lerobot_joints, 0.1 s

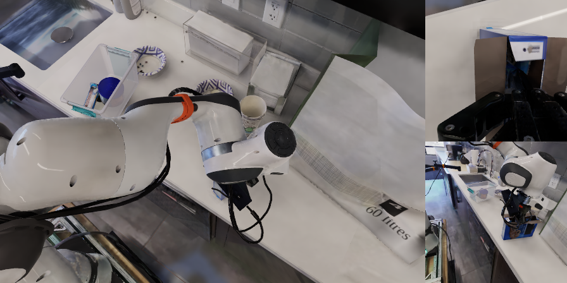R joints 2 3 -25 -128 20 125 -28, 487 -144 129, 3 27 -96, 14 95 27, 5. Camera 201 -308 949, 35 29 -89, 66 -75 1
{"j1.pos": 2.0, "j2.pos": 3.1, "j3.pos": -24.7, "j4.pos": -128.5, "j5.pos": 20.4, "j6.pos": 125.2, "j7.pos": -27.8, "grip.pos": 6}

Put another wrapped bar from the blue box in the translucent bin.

{"j1.pos": 2.0, "j2.pos": 3.1, "j3.pos": -24.7, "j4.pos": -128.4, "j5.pos": 20.7, "j6.pos": 125.1, "j7.pos": -28.0, "grip.pos": 22}
